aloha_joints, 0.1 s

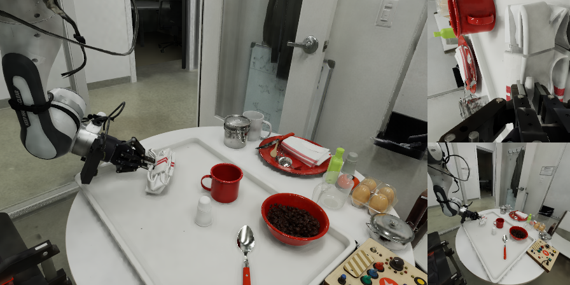R joints 38 61 7 -99 -92 113 73, 560 276 58, 71 -55 -44, -28 35 -89, 9. Camera 140 -341 559, 65 58 -50, 69 -72 6
[0.669, 1.063, 0.121, -1.719, -1.598, 1.964, 1.269, 0.11]

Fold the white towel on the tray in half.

[0.662, 1.063, 0.131, -1.722, -1.597, 1.983, 1.266, 0.00]
